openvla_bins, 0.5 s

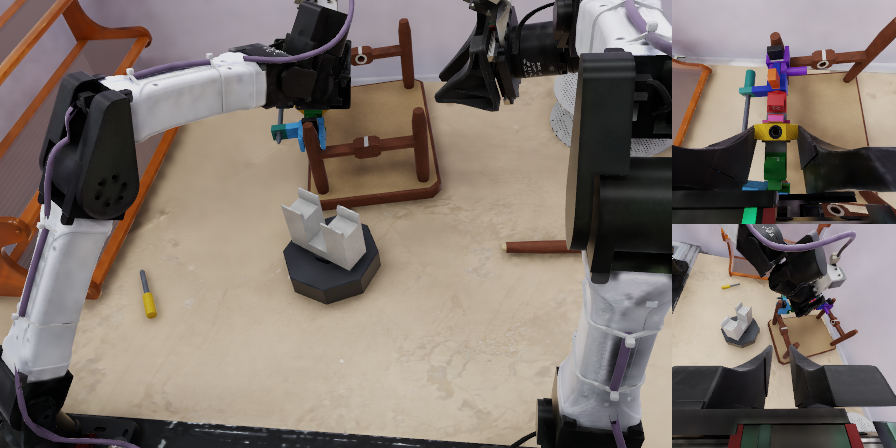R 132 -172 745, -88 -1 48, 24 -88 42, 26. L -37 -209 987, -3 -31 95, 100 0 3, 60. Camera 701, -16 -67 -73

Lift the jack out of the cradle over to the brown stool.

128 128 128 128 128 128 75 129 130 129 128 128 128 132
